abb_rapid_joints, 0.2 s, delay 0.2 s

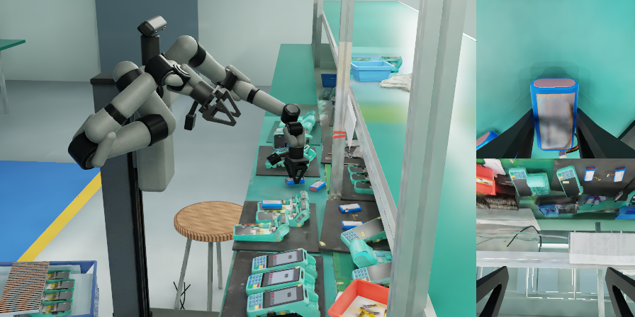R joints 51 70 127 -142 5 -67 -68, 280 -261 400, 80 -3 -60, 3 100 -1, 89. L joints -40 44 -49 -78 -49 -43 -61, 454 233 24, -1 -1 -100, -42 91 -1, 36. Camera 448 -1751 828, -10 93 -34, 99 10 0
T_ROB_R: MoveAbsJ [50.6,70.3,126.7,-142.4,4.7,-67.3,-68.4], vmax, fine, tool0;
T_ROB_R: g_MoveTo 89.1;
T_ROB_L: MoveAbsJ [-39.8,44.4,-48.5,-77.6,-49.5,-43.3,-61.2], vmax, fine, tool0;
T_ROB_L: g_MoveTo 35.8;

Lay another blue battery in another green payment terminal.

T_ROB_R: MoveAbsJ [50.7,70.8,127.1,-142.2,5.3,-66.8,-69.1], vmax, fine, tool0;
T_ROB_L: MoveAbsJ [-47.1,49.5,-52.7,-89.2,-38.4,-39.7,-69.5], vmax, fine, tool0;
T_ROB_L: g_MoveTo 24.2;
